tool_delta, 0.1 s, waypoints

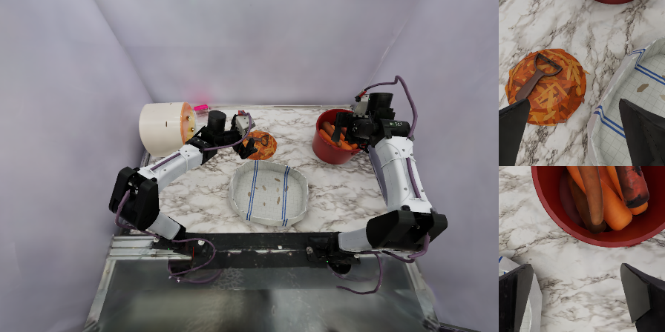R 368 596 466, 6 73 68, 100 -1 -7, 89. L 8 651 487, 82 36 43, 44 6 -89, 89. Camera 853, 0 87 49, 100 0 0

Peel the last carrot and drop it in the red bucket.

R505497505502502500501 L497497491509491489501
